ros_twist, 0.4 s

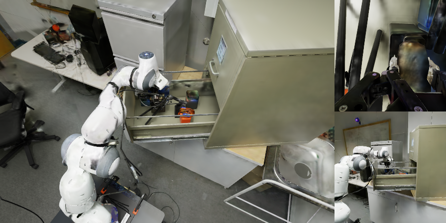R 679 45 253, 10 -5 -99, 80 60 5, 39. Camera 108 -355 1104, 50 28 -82, 50 -87 0

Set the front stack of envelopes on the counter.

twist: {linear: {x: -0.008, y: 0.010, z: 0.170}, angular: {x: -0.15, y: -0.10, z: -0.02}}
gripper: {position: 0.000}
